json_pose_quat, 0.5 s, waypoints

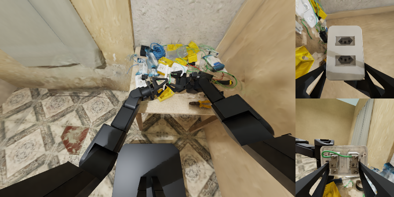R 576 -102 159, 11 95 29, 96 -17 20, 68. L 540 -78 156, 35 -92 18, -19 12 97, 82. Base. Camera 218 22 552, 50 -1 -86, 0 -100 1
{"right": {"position": [0.576, -0.102, 0.159], "rotation": [0.467, -0.402, -0.442, -0.652], "gripper": 0.068}, "left": {"position": [0.540, -0.078, 0.156], "rotation": [0.744, 0.636, 0.071, 0.191], "gripper": 0.082}, "base": [0.000, 0.000, 0.000]}

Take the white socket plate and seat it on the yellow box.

{"right": {"position": [0.576, -0.102, 0.160], "rotation": [0.468, -0.401, -0.440, -0.653], "gripper": 0.087}, "left": {"position": [0.541, -0.078, 0.153], "rotation": [0.743, 0.638, 0.073, 0.190], "gripper": 0.041}, "base": [0.000, 0.000, -0.001]}
